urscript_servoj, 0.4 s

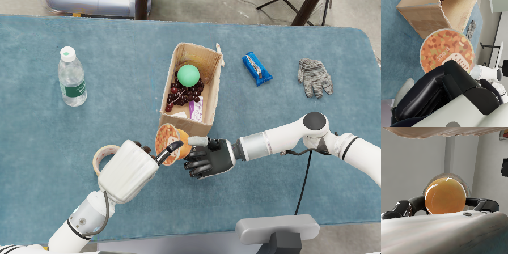R joints 42 -112 55 -57 132 55 -114, 298 97 188, 11 80 59, 4 59 -81, 59, tips -5 91 125, -20 137 149, -16 82 75, -38 83 72, -49 78 67. L joints -17 -94 4 -73 124 102 16, 250 138 223, 37 -73 -57, 28 -50 82, 95, tips 10 69 137, 33 154 146, 25 75 72, 42 70 77, 58 68 66. Camera 9 204 880, 43 -17 -89, -7 -99 15
servoj([0.7298, -1.9522, 0.9683, -1.0034, 2.3116, 0.9561, -1.9942]) # right
rq_move(112) # right
set_thumb([-0.005, 0.091, 0.125]) # right
set_index([-0.020, 0.137, 0.149]) # right
set_middle([-0.016, 0.082, 0.075]) # right
set_ring([-0.038, 0.083, 0.072]) # right
set_little([-0.049, 0.078, 0.067]) # right
servoj([-0.2946, -1.6426, 0.0660, -1.2806, 2.1640, 1.7792, 0.2776]) # left
rq_move(18) # left
set_thumb([0.010, 0.069, 0.137]) # left
set_index([0.033, 0.154, 0.146]) # left
set_middle([0.025, 0.075, 0.072]) # left
set_ring([0.042, 0.070, 0.077]) # left
set_little([0.058, 0.068, 0.066]) # left

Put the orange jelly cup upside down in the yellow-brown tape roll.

servoj([0.7298, -1.9531, 0.9688, -1.0044, 2.3121, 0.9560, -1.9942]) # right
rq_move(224) # right
set_thumb([-0.005, 0.090, 0.126]) # right
servoj([-0.3162, -1.7371, 0.0296, -1.1398, 2.1330, 1.8142, 0.1955]) # left
rq_move(3) # left
set_thumb([0.010, 0.070, 0.136]) # left
